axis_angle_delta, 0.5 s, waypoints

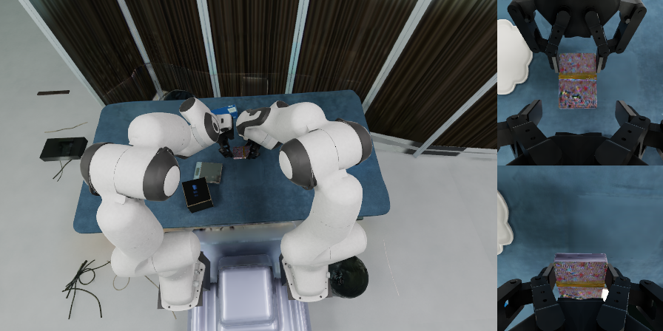R 483 -48 88, 0 42 -91, -100 -1 0, 55. L 480 23 135, 0 -42 -91, -100 0 0, 85. Camera -165 -25 1181, 46 -2 -89, -6 -100 -1

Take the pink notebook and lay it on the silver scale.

right position: 0.0 0.0 0.0; rotation: -0.89 -0.44 -0.13 0.1; gripper: 1.5
left position: 0.1 -1.1 -2.4; rotation: -0.93 0.34 0.09 0.1; gripper: 7.4
